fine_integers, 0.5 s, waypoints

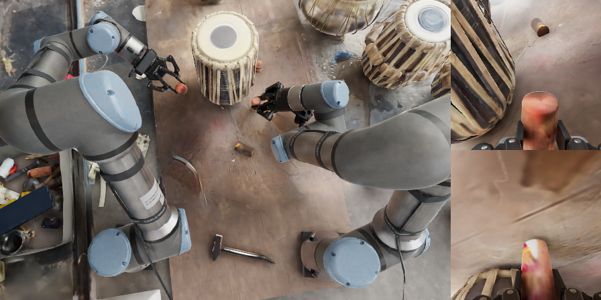R 497 -84 52, 23 63 -74, -94 34 0, 33. L 545 193 68, -36 -72 -59, -73 61 -30, 36. Camera 74 0 989, 26 2 -97, 3 -100 -1
49715,-8411,5206,-14329,20304,5479,3341,54525,19276,6805,8272,-21837,7992,3568

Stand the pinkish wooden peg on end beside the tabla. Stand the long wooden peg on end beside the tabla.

49887,-8406,4588,-14300,20298,5434,0,58789,17829,4044,11533,-16440,7998,27
